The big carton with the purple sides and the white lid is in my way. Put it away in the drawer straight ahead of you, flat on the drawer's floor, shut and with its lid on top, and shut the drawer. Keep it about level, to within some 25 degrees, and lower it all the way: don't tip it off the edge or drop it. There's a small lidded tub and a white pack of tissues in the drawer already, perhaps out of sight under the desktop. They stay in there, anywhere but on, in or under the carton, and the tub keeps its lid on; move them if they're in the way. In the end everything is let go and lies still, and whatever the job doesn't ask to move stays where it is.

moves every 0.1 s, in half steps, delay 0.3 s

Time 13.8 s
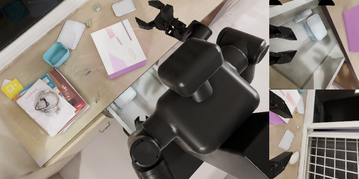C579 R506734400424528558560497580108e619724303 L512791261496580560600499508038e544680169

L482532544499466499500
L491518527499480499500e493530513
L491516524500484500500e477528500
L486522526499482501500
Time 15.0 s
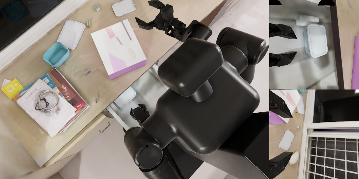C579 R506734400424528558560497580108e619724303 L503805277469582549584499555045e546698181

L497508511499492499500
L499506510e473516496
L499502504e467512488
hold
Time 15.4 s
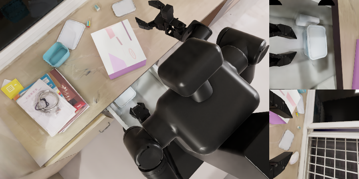C579 R506734400424528558560497580108e619724303 L502807279465582546580500560045e543701181

hold
hold
hold
L494500506501500501500
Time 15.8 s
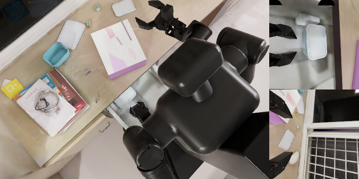C579 R506734400424528558560497580108e619724303 L501807279465582545579499562045e540703181

L489500512
L478502520503498503500e465522499
L468502527504496504500e453528502
L458500538507498507500
L456500543509498505500
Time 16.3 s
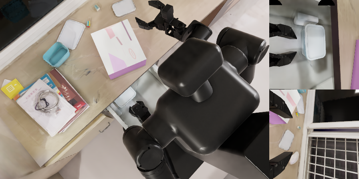C579 R506734400424528558560497580108e619724303 L500807281464581546578499562045e538705182

L453500540509496505500
L450498541507496507500e456532516
L464490529507504507500e446520498
L476478522510512510500
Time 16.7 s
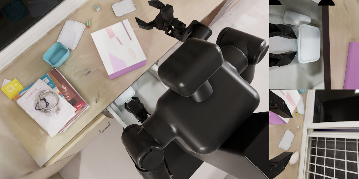C579 R506734400424528558560497580108e619724303 L492807288460578549577499564045e532710184

L501466501511516508500
L514456488513522507500
L524458478511524505500
L519460477510522507500
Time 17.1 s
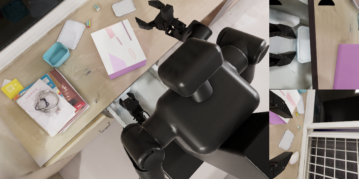C579 R506734400424528558560497580108e619724303 L485804294458572556580500560045e524713183

L517472480506516506500
L511482486504510504500
L506490494
L501500496
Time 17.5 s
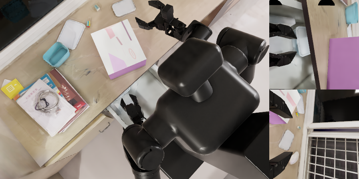C579 R506734400424528558560497580108e619724303 L489795291465565568588499547045e518706175

hold
hold
R500502497500498500500 L500486497
R501502493499494499500 L500474497501498501500
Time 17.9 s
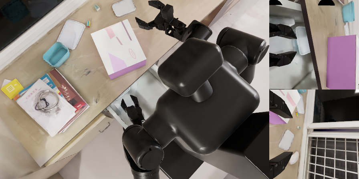C579 R506734400424528558560497580108e619723303 L490793290466563570590499544045e516704173

R501506487500490497500e542486537 L499450496504494501495
R503504486500488497500e553480549 L500434494506494503495
R504510487500488494500 L500448494503496503500
R505510489501490496500 L499450496503496503489
R503508483500488497500 L496436499506496503490
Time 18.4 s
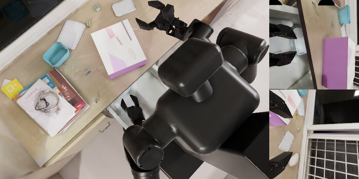C579 R506734398421528554556498583108e623722306 L489786289464561570589499546043e517701170

R503510483499486496500e535482530 L494428500506496503493
R504506493500490497500e527484529 L496456499
R507508493501490496500 L489458509503498500490
R503510483499486496500 L481448517503498503490
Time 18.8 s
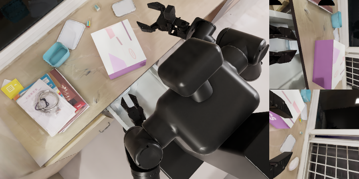C579 R506735394417530547549497587108e628720311 L489774289460558571587500549033e517695167

R504510484499486496500 L475436523504500504493
R504508484499486496500 L471444527504502501489
R504510484499486496500 L462448536504504501490
R505510486499486496500 L460446542503504503493
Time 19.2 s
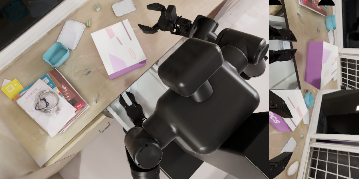C579 R506736392414532540541496591108e633717315 L487765291459557571587500550025e517692165

R504508490500492497500 L471462527e496520510
R504506490500492497500 L471462530503504503493
R504508484499488496500 L464462537501504501493
R504508484499486496500 L451446548506504506500
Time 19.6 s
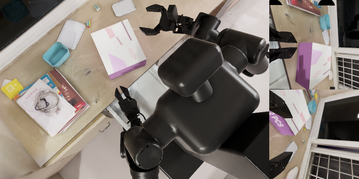C579 R507738388411535530531496595108e636715318 L480754298461555573588499548015e513695167

R503506491500492497500 L468464530504504504500
R504508490500490497500 L467470532506508503500
R504510482500484497500 L460472542506514500500
R505510486500486497500 L455470538504510504500
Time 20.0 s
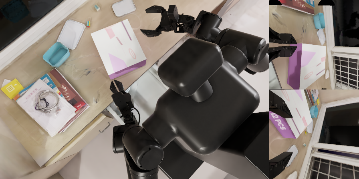C579 R507739385410537523523496597108e638713321 L474747305463554575589499545006e510702171

R505510483499484496500 L453480540506516506495
R505512477497480494500 L453490552510526504495e418516527
R503508489499488496500 L457496531506514506500e442506517
R503506489500488497500 L461502532506516503500
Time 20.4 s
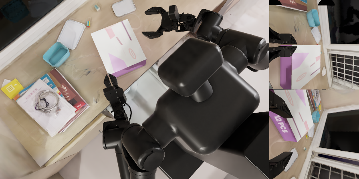C579 R507740381409538514513496599108e640711324 L468742313470551581593498536004e502708176

R502508477499480496500 L463504547510528501500
R504512476500478494500 L444504552511530505500
R504510479500480494500 L450506549510528504500
R503508486500488497500 L462506530506516503500
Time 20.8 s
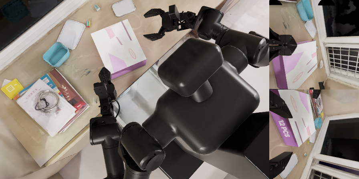C579 R508742377409541502501498600108e641709328 L461741321484546588598497519000e490710181

R500504489500490497500 L469504526504514501500
R501508484499486496500 L478502529506516500500
R501506487500488497500 L471502527504514501500
R501504490499492499500 L479504522504512501500
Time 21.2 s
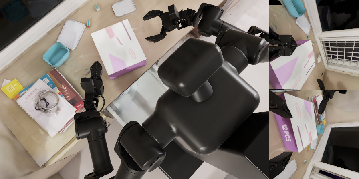C579 R509744373410544491489498599108e642707333 L453742330499540592600498501000e478712188

R503504489499492499500 L481502517504508501500
R500504492500492497500 L486502514503508500500
R500504492500492497500 L489500514503506500500
R501504493500492500500 L488500513503506500500
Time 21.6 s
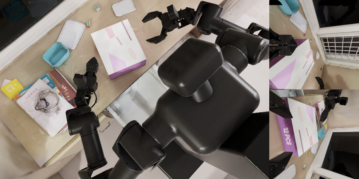C579 R509745370412545484482499598108e641706336 L449742334509537593600499491000e472713194

R501504493500494500500 L492502511503506500500
R501506493500494497500 L490502510501504501500
R501504493500494497500 L495502509501504501500
R500502497 L494500506
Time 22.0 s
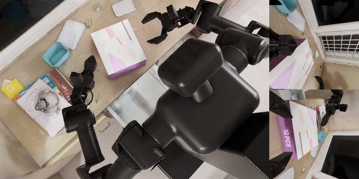C579 R509745369413546479476499597108e641705338 L447742337514535593599499486000e470714198

hold
hold
hold
hold
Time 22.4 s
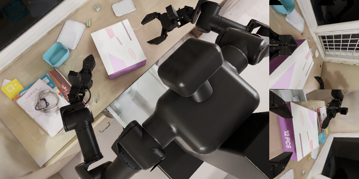C579 R509746368415547477474500596108e641705339 L446743338515534593599500484000e469714200

R500506497500498500500 L501504501499504499500
R497512497500496500500 L504510501497508500500
R494522497501494499500 L503520503494516503500
R491528497501492499500 L506528503493522504500
R489536495500490497500 L503534506490524504500
R486542495501490496500 L506540506489528503500
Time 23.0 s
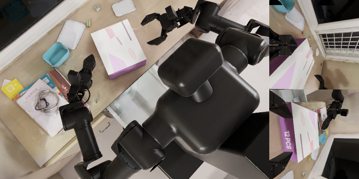C579 R509747367415547476472500596108e640705339 L446744338518535592598499481000e468714201

R484540493501490499500 L506538508490528504500
R483538492501490499500 L507536510492526503500
R479530490500492497500 L513526512493518502500
R474518489 L516520512494512503500
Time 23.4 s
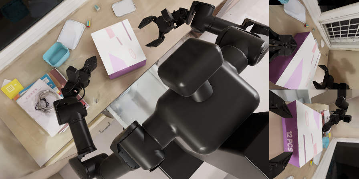C579 R507755366418549469465500594108e636707343 L449752339537542583591500460000e462713210

R473510491 L523512511499508501500
R474506489 L523506511
R477500492 L519500510
R480494492 L523496508
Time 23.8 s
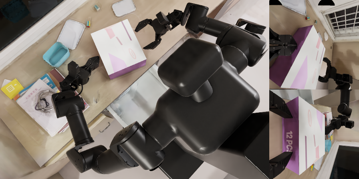C579 R503761364421550466460500592108e631710345 L452757341546547576586500448000e459714217

R484480490 L527482504
R486466489 L531470502500506497500
R487452490500498506500 L533460504501506496500
R487446490500498506500 L531456505504506496500
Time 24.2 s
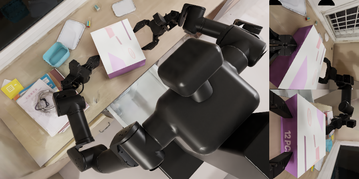C579 R500762364421552466461500592108e629711345 L452757342543548576587501450000e459714218

R487454490500498506500 L531462505504508496500
R487464490499498507500 L533470504504508496500
R488474489499498507500 L533478504503506494500
R490480487 L535486504503506494500
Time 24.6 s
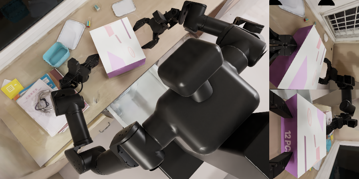C579 R500756364422552466461501592108e630710346 L452752342543549576587501451000e458712216

R490482487 L534490502503508494500
R490482487 L534492502503508494500
R488482489 L534492502503508494500
R488482489 L534492502503506494500
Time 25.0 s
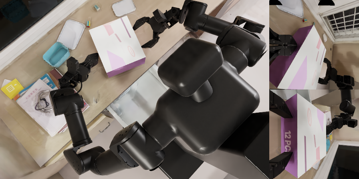C579 R500755364421552466461500592108e630709347 L451750343542549576587501451000e457712216

R488482489 L534492502503506494500
R488482489 L534492502503508494500
R488482489 L534492502503508494500
R488482489 L534492502503508494500
R488482489 L533492504503506494500
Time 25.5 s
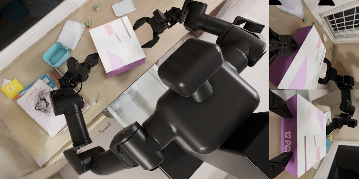C579 R500755364421552466461500592108e630709347 L451750343542549576587501451000e457712216

R488482489 L533492504503506494500
R493482482 L538492495503506494500
R497482477499496504500 L542492488503506494500
R502482466500494503500 L550494474503506494500
R508482457500492503500 L556494462503506494500
R513484446501490501500 L563492449501506496500
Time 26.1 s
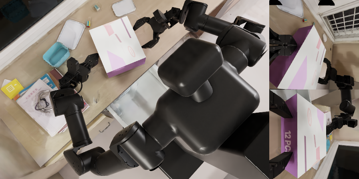C579 R500755363421552466461500592108e630709347 L452750342542549576587501451000e457712215

R519486440501490501500 L568490444501506496500
R521486437501490501500 L570490439503506494500
R520486436500488500500 L570492439503506494500
R519484437499488501500 L570492439503506494500
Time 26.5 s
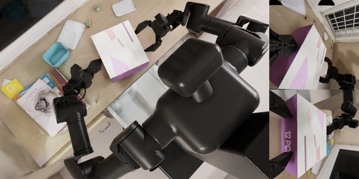C579 R504754356424554464457500590108e634707346 L456750333541550576588501452000e459709205

R520484436500488503500 L570488439503506494500
R520484433500488503500 L570488439503506494500
R519482435500488503500 L568488441503504494500
R520482433500488503500 L568488438501504493500
